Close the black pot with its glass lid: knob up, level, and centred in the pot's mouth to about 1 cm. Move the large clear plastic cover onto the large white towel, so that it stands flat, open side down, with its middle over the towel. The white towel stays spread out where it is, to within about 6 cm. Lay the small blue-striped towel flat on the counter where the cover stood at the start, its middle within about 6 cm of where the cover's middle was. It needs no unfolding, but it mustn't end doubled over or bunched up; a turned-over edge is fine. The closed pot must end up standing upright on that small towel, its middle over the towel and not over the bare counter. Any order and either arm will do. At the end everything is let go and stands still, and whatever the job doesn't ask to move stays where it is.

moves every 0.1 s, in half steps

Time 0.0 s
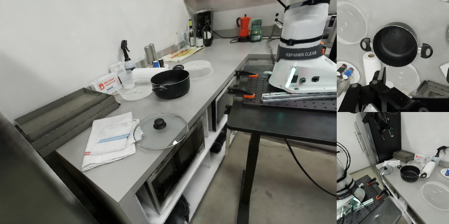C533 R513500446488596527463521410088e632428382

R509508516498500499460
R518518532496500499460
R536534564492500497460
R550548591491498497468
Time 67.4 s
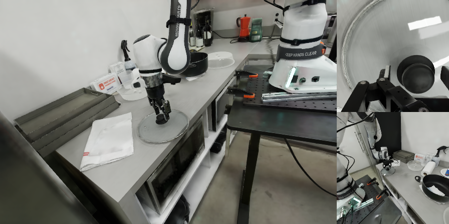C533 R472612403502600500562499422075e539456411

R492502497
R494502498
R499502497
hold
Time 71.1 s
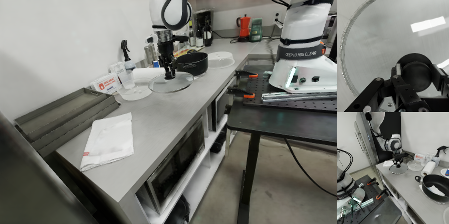C533 R488580456499600502560502420046e567436425

R561420635494494498490
R555428640496496499490
R551442645496496499490
R549454650494496498490
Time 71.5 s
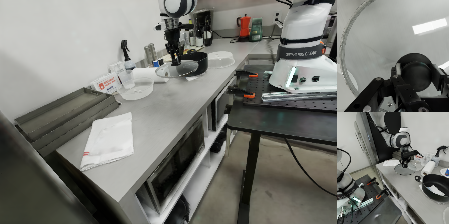C533 R499572479500600503560502420046e575433428

R548468652494496500490
R545478655492494499490
R540490658491494501490
R535498660491496501490
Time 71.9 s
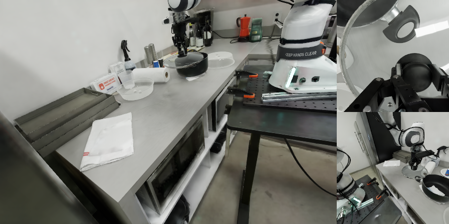C533 R509569503501600503561502421046e577435434

R532502663491496501490
R531504665491496501490
R528504666490496503490
R528502668490496503490
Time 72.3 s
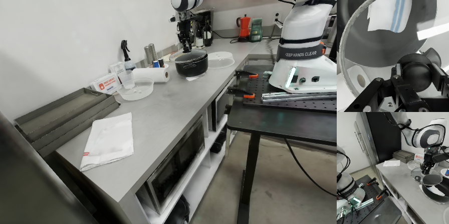C533 R518570527502600503560501420046e578442445

R525502658492494504490
R519500650492494505490
R509500620492494505490
R499498596492496505490
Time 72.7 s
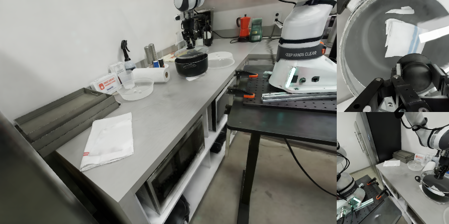C533 R526571548502600503561501421046e578451455

R485496558492496505490
R476494530492496505490
R472492511492496505490
R476488502492496505490
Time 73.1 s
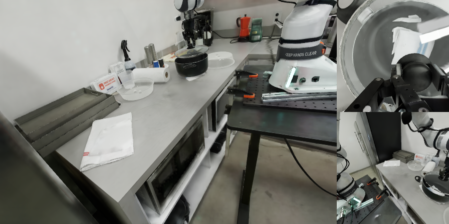C533 R526572554502600503561501420046e578455458

R477486498492496505490
R479488499494496504490
R487492501497496503490
R493498502
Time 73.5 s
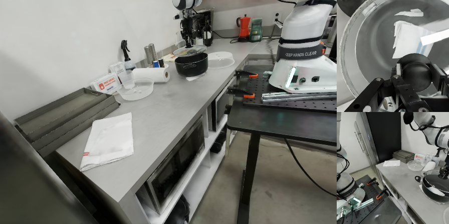C533 R524570554500600500562500422046e578456459

hold
R502504501
R504502500
hold
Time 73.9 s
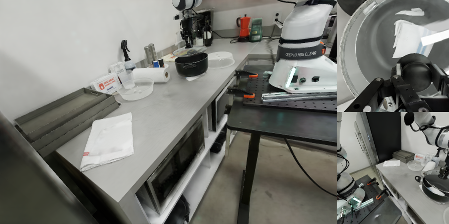C533 R523571554500600499562499422046e577457459

R504498501
R504498501
R502498501
R503498499
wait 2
R502516494501500498490
R504536489502500494490
R505552487502500494490
R502564488505500493490
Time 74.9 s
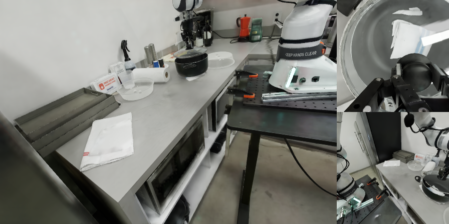C533 R524574552501600498562498422046e577458460

R500558494506500496490
R500548500508502496490
R500536504508502496490
R500528504508502496490
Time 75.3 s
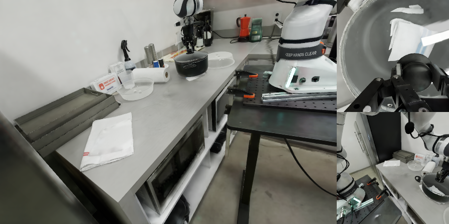C533 R524581551501600497563497422046e577460461

R500520504508502495490
R500514504508502495490
R500510504508502496490
R500508506508502496490
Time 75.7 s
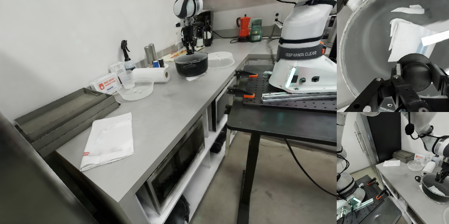C533 R524582552501600498563498422046e576461461

R502508505508502496490
R501508503506502496490
R502508501
R504506500
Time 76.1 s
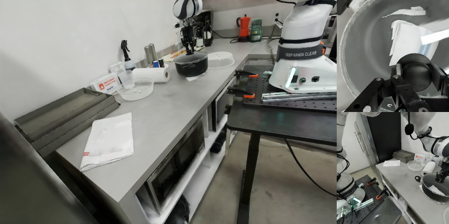C533 R523582552502600500563499422046e575461461

R506506500
R506506500
R507506498
R507506498
R507504498
R507504498
R507504498
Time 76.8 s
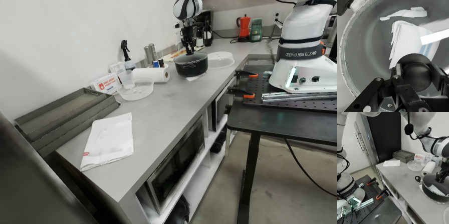C533 R523582552503600501562499422046e575461461

R507504498498500499516
R505504498498500499516
R505504498498500499516
R501502498500500500510
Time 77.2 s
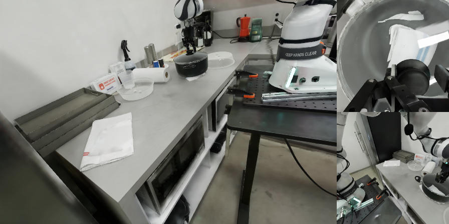C533 R526583552504600501562498422061e575461461

R488498498
R484494498
R484494498
R486494497
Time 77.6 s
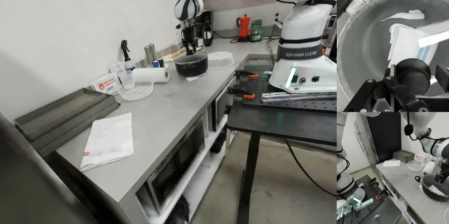C533 R525583552504600501562499422062e575461461

R491494501
R495496502
R499496504
R501496503
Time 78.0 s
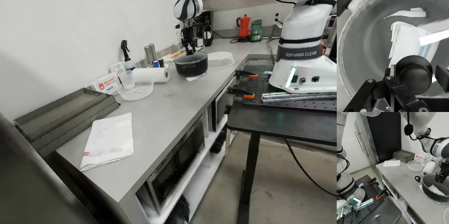C533 R524583552503600501563499422062e575461461

hold
hold
R502480501
R503462499
R518440509497506501500
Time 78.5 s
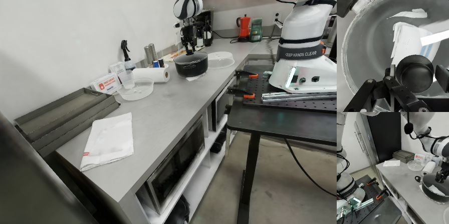C533 R524580553503600503562500422062e576460461

R535424515496510500500
R575434534494520500500
R607448552493528502500
R631474567493534502500
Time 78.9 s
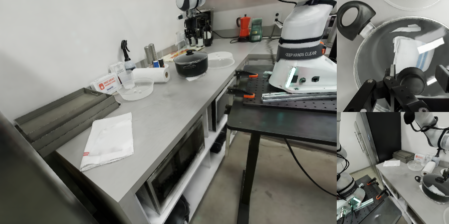C533 R534570560503600503555501416062e580456460

R643494576494538504500
R642506578494540504500
R636516582494540504500
R627536583493542506500
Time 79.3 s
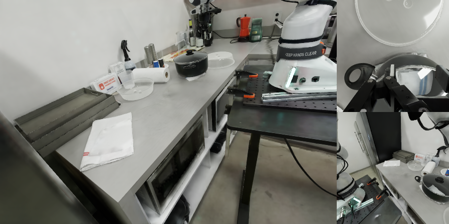C533 R558569572503600503537502407062e587459464

R619554587493542506500
R606588582493542506500
R595614578493542506500
R567634561494532504500
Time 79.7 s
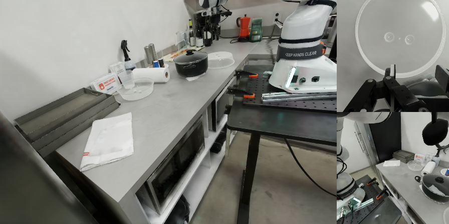C533 R577578582501600501516501401062e593469471

R542642549494524504500
R515624533497514503500
R497602526499508504500
R490562522
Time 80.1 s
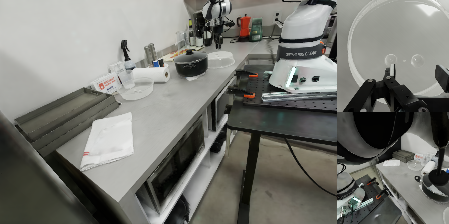C533 R582596585501600498509498400062e594483476

R488532521
R489512519
R490506516
R490508511
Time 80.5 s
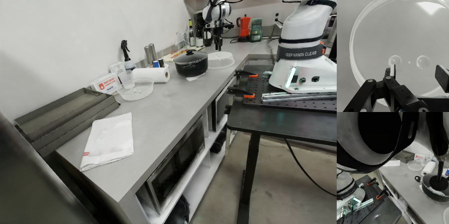C533 R581597587500600499508499400062e594487477

R493510506
R497512503
R497510501
R500504500
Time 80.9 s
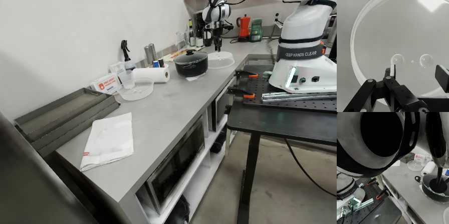C533 R580599588499600500507500400062e594488477

hold
R503496499
R503494499
R503496497
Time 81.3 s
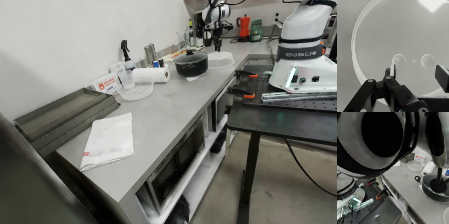C533 R580599588500600500507500400062e594489477

R502498494
R502498494
R500498494
R500498494
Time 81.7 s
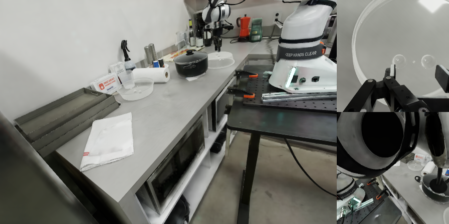C533 R580599588500600500508500400062e594489477

R500498494
R500514494498500499482
R501530496498500499482
R501542496500500500485
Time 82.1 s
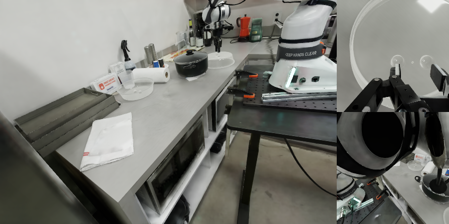C533 R580600587500600499508499400046e594490477

R501550498500500500495
R500546504
R500538511
R498532516
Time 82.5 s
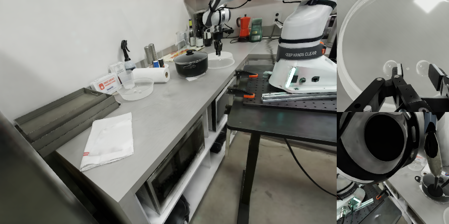C533 R580605585500600497508497400044e594492478

R499528521506500500500
R498528516506500500500
R499528515
R500526513
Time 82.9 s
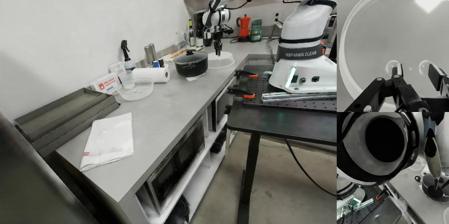C533 R580606586500600497508497400044e594493478

R500526513
R500526513
R500524511
R500518506
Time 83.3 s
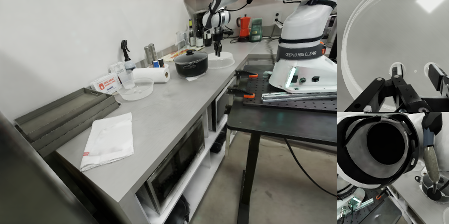C533 R580608587500600499508499400044e594495478

R500508506
R500510504
R500508504
R501508503
R501508503
R501508503
R501508503
R501508503
R501508503
R501508503
R501508503502500501460
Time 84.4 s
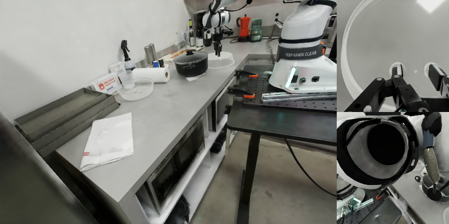C533 R580608587500600499508499400044e594496478

R501508503502500501460
R501508503502500501460
R501508503502500501460
R501508503502500501460
